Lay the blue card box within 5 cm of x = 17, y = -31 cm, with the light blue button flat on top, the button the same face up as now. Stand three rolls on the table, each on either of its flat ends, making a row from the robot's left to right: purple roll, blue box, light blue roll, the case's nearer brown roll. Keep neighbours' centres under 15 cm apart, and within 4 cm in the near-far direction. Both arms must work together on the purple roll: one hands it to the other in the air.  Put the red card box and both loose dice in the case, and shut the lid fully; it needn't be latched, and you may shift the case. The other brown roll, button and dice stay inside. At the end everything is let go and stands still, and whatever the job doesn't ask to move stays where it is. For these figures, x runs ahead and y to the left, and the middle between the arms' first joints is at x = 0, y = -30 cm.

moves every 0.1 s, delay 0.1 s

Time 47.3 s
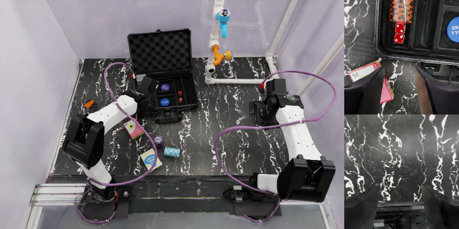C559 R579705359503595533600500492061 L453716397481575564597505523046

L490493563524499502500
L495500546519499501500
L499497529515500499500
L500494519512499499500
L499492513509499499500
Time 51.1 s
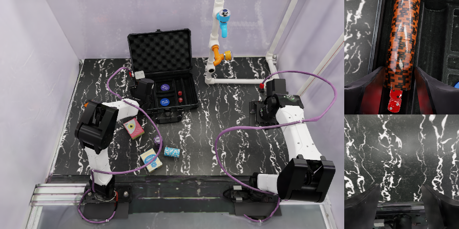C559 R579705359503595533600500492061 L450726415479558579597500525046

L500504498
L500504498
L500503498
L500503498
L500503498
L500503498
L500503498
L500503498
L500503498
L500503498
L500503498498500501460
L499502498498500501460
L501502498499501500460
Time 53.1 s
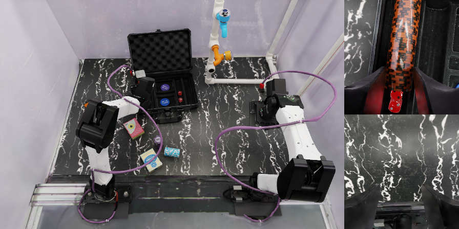C559 R579705359503595533600500492061 L450726415478562575597504525041

L502448516506500498490
L503435513503499496490
L504423512501499494490
L504427514504498493490
L508433502500496491490
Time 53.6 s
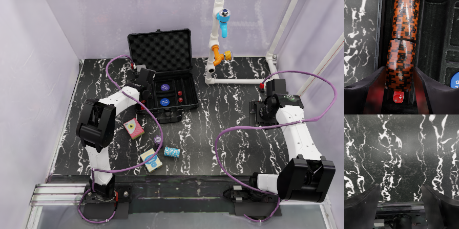C559 R579705359503595533600500492061 L451717415479572567597508522041

L511444486494495490490
L518451474490493488490
L524458471491492487490
L525472470492492489490
L529482466490493490490
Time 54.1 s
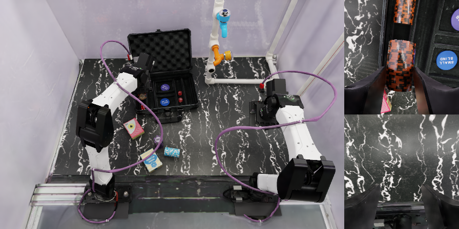C559 R579705359503595533600500492061 L454707405482584550596504527041

L532484467491492489490
L530481472493492489490
L530479471494491488490
L531478470493491488490
L531480472494492489490
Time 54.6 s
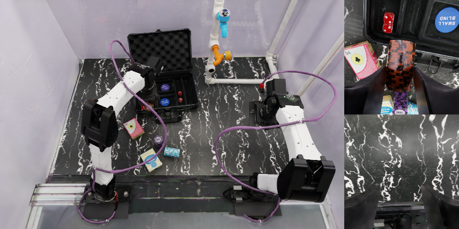C559 R579705359503595533600500492061 L463708390486594530594504533041

L533481470492492488490
L533483468491492488490
L532483470492492488490
L532483468491492488490
L534482466490492488490
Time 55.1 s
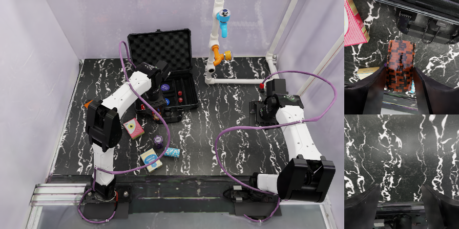C559 R579705359503595533600500492061 L472708377492599511592503540041

L533482468490492488490
L536483467489492488490
L537483465488492488490
L536483469489493488490
L539483468487492487490
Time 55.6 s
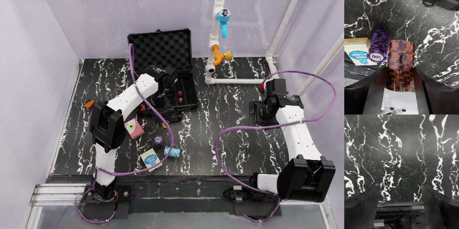C559 R579705359503595533600500492061 L482708364499600492589504546041

L542483468486492487490
L539483473487492487490
L543483473488492488490
L546481473488490488490
L545480475490490489490
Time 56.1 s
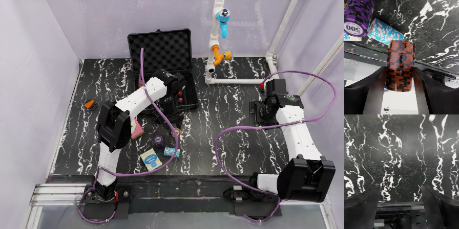C559 R579705359503595533600500492061 L493709354508597476585506552041

L549480477492488491490
L551480479495487493490
L555481481497485494490
L544481484498487494490
L546481488498487494490
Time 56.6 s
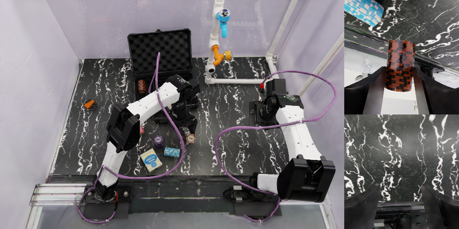C559 R579705359503595533600500492061 L509709346511595470579510560041

L549481494498486494490
L557481496499485493490
L546481492498488494490
L543486489496487494490
L544488491495486494490
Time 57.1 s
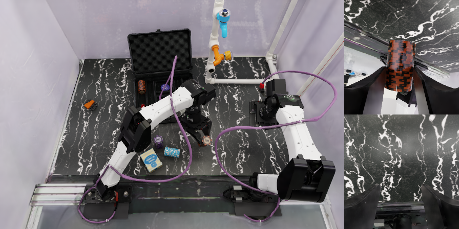C559 R579705359503595533600500492061 L523711345514595471571511569041

L547491494495485493490
L540489494497489493490
L531493493494492489490
L525492495494494484490
L524493498493495481490
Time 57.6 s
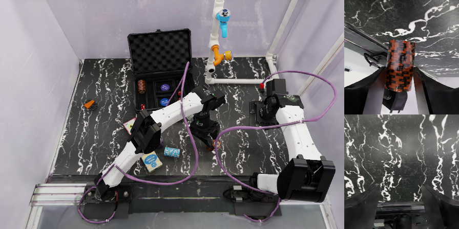C559 R579705359503595533600500492061 L532718343515593466563518576041

L523488500495496480490
L525475503498497478490
L524471505500497479490
L520469505500497480490
L518467504500498481490
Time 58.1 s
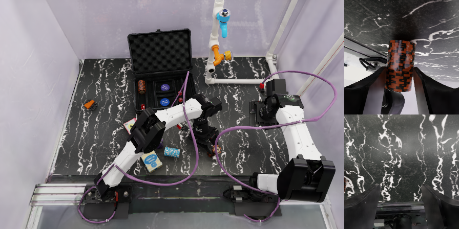C559 R579705359503595533600500492061 L534727341521589459562520576041

L517470504501498482490
L516472505501498483490
L515472505502499485490
L515472505503499486490
L514471505504499488490
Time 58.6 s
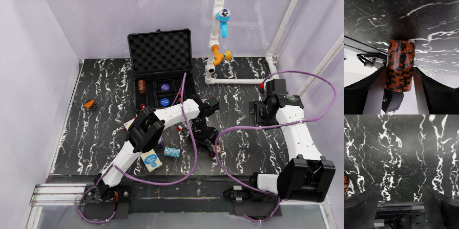C559 R579705359503595533600500492061 L534727341527586457561519577041

L513472504504499488490
L512471504504499489490
L512471504504499489490
L511472504503499490490
L510473503503500491490
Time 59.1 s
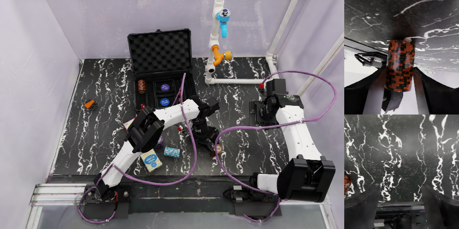C559 R579705359503595533600500492061 L536726342531586459562515577041

L507478501501500493490
L504486499499500496490
L502495498
hold
hold
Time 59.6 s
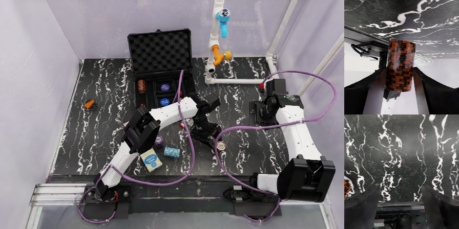C559 R579705359503595533600500492061 L538720342536584460563510577041

L500502500
L500502500
L500502501
L500503501
L500503501
L499505500
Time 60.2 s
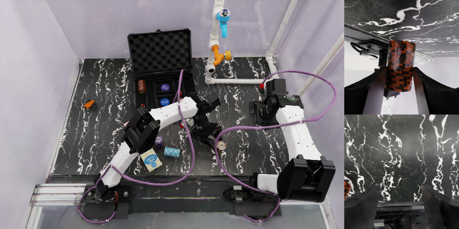C559 R579705359503595533600500492061 L538719343537584460563509577041

L498505499
L499505500
L499505500
L499505500
L499504500
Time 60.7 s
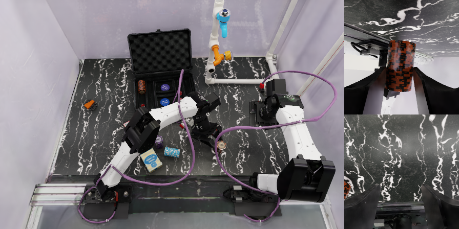C559 R579705359503595533600500492061 L538719342536584460563510577041

L499503500
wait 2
L500507500
L500512500
L500517500
L499519499
L500518500
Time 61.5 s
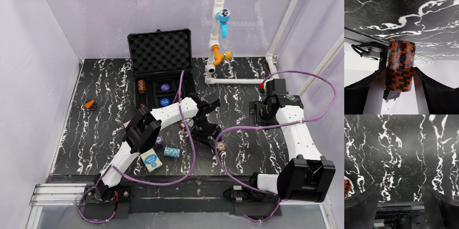C559 R579705359503595533600500492061 L537722342535584459562512577041

L501513500
L502511501
L501511500
L500513500
L500513500
